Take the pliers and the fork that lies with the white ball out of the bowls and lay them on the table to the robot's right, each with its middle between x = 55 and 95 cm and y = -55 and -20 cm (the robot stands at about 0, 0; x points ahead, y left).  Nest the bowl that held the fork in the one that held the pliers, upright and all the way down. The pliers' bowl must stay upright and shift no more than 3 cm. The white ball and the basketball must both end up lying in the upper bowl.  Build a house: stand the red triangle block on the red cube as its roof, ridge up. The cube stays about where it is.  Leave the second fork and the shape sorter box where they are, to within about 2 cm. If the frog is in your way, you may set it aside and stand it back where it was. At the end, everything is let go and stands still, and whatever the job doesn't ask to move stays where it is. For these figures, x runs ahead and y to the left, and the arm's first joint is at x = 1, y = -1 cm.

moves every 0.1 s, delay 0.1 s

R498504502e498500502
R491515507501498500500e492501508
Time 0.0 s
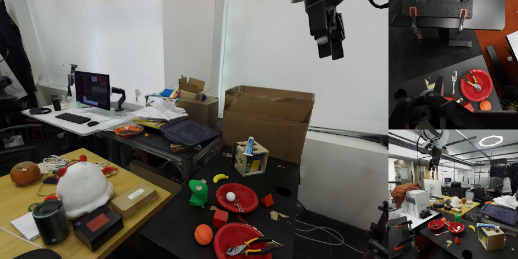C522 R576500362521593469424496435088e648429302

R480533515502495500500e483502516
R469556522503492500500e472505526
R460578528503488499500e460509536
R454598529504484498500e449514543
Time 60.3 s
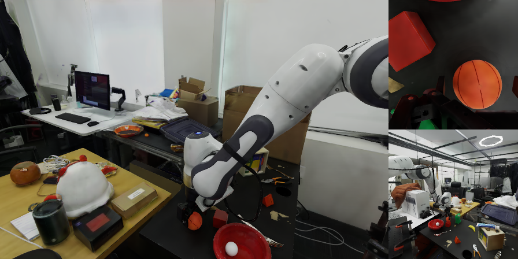C522 R503643383501600500423500436084e580502337

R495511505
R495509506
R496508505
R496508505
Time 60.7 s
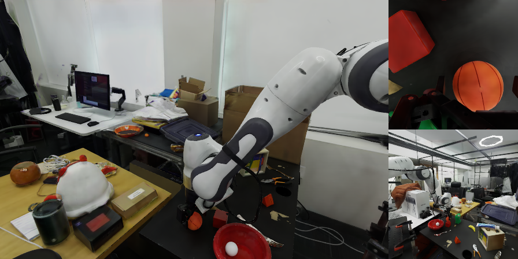C522 R503644383501600500423500436084e580503337

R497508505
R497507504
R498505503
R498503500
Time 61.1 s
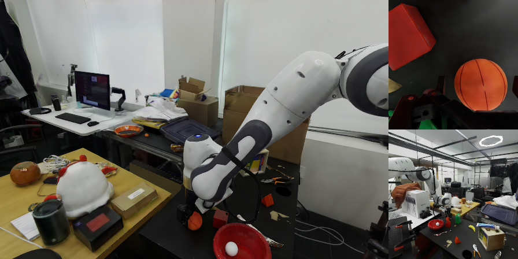C522 R502646385500600500424500435084e580505338

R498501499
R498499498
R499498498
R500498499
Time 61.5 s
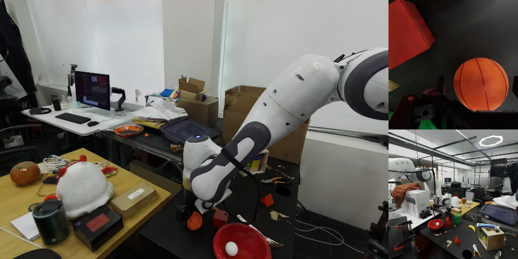C522 R502646385500600499424499435084e580506338

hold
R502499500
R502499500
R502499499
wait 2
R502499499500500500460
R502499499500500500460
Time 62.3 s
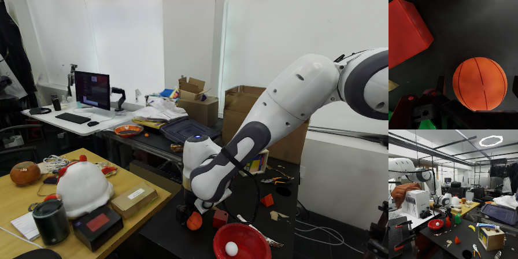C522 R501646385500600499424499435083e580507338

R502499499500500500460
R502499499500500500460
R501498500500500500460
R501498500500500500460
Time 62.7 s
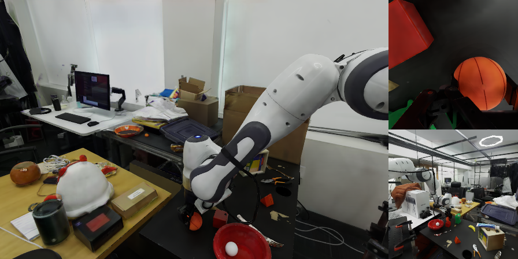C522 R501646385500600499424499435055e580506338

R501485500500500500460
R501471500500500500460
R501460500
R502453499
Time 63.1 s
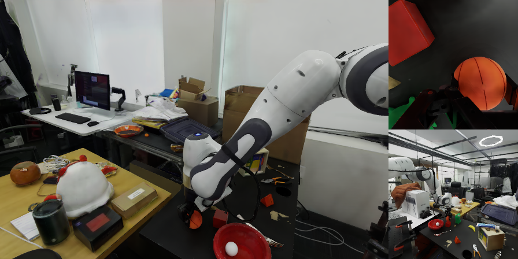C522 R501643385499600499424499435055e581503338

R504456498
R505461497
R506475496
R505486496
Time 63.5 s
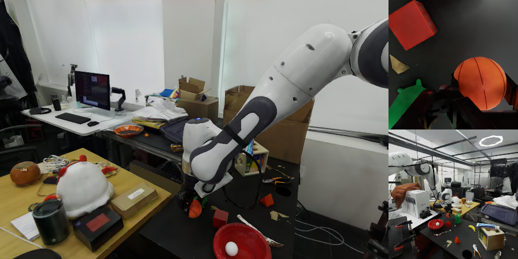C522 R501631386499600500424499435055e582494338

R504495497
R503499498
hold
hold
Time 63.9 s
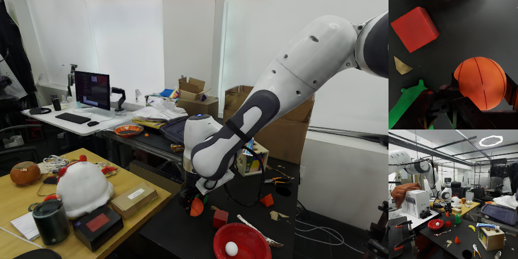C522 R502629385499600499424499435055e582491337

R499498501
R499498501
R499498501
hold
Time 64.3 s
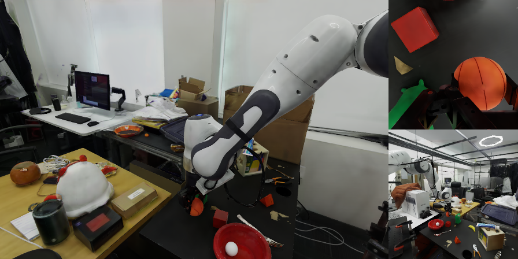C522 R502629385499600499424499435055e582491337

hold
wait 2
R507489495
R514477489
R525477480
